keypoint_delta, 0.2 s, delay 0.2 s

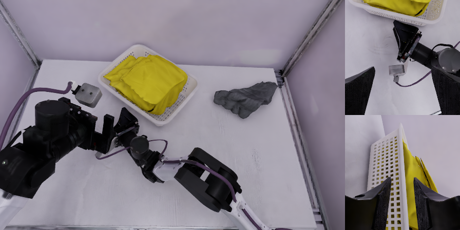R -143 750 425, -61 -1 79, 17 -98 12, 34. L -173 579 288, 31 56 77, 93 0 -37, 88. Camera 860, 4 87 49, 100 -5 0

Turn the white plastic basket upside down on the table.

R484498525495503494480509486
